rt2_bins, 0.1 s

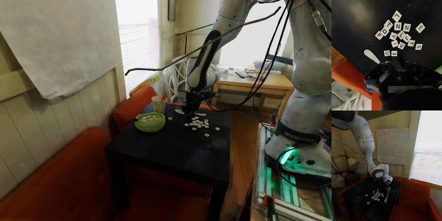R 459 -175 13, 0 0 -100, 43 90 0, 35. Camera 181 659 518, 42 -78 -47, -88 -48 0

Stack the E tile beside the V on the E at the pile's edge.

0 125 129 128 128 128 128 154
